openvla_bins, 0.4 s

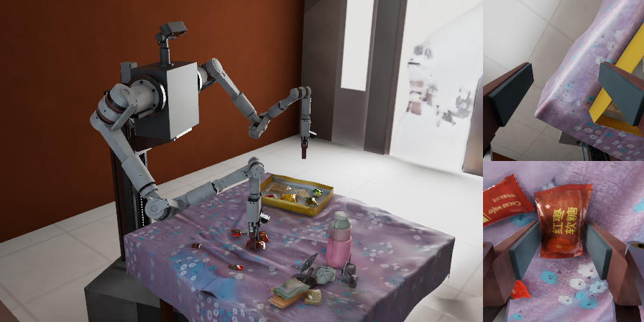R 48 306 1696, 1 94 35, -20 34 -92, 44. L 306 -28 2241, 0 94 35, -12 35 -93, 67. Camera 884, 0 -94 -34

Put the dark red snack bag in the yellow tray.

128 128 128 128 128 128 116 128 128 128 128 128 128 221
